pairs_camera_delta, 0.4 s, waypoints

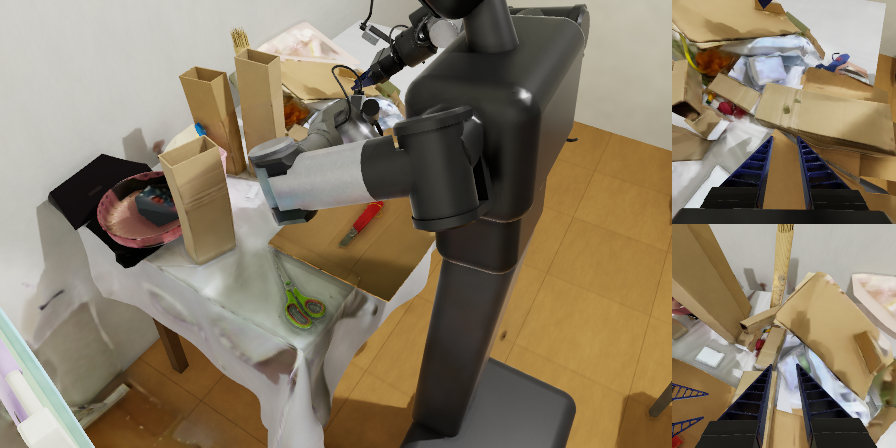R 52 -373 1433, -78 30 54, 26 -64 72, 36. L 53 -189 1365, 8 -3 100, 99 9 -8, 37. Camera 928, 0 -72 -70

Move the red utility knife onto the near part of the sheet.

R: position x=+0 y=+0 z=+0 rotation rx=+0.0 ry=-0.1 rz=+0.0 grip=-1 | L: position x=+1 y=+48 z=-37 rotation rx=-3.8 ry=+5.2 rz=+6.7 grip=+7
